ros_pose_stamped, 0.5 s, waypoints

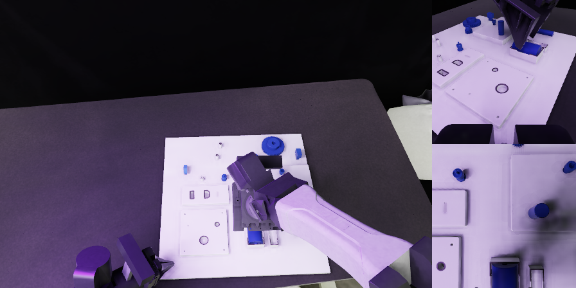R 303 -111 52, 39 -2 -92, -8 -100 -1, 57. L 248 89 16, 46 -81 -38, -87 -49 -2, 0. Camera 14 7 814, 57 -6 -82, -11 -99 0
right_pose: {position: {x: 0.3030, y: -0.1109, z: 0.0517}, orientation: {x: 0.979, y: -0.041, z: 0.198, w: 0.001}}
right_gripper: {position: 0.0565}
left_pose: {position: {x: 0.2477, y: 0.0891, z: 0.0165}, orientation: {x: 0.713, y: -0.425, z: 0.486, w: 0.276}}
left_gripper: {position: 0.0000}

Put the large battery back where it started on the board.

right_pose: {position: {x: 0.3010, y: -0.1108, z: 0.0412}, orientation: {x: 0.982, y: -0.039, z: 0.186, w: 0.006}}
right_gripper: {position: 0.0563}
left_pose: {position: {x: 0.2426, y: 0.0917, z: 0.0086}, orientation: {x: 0.726, y: -0.421, z: 0.470, w: 0.275}}
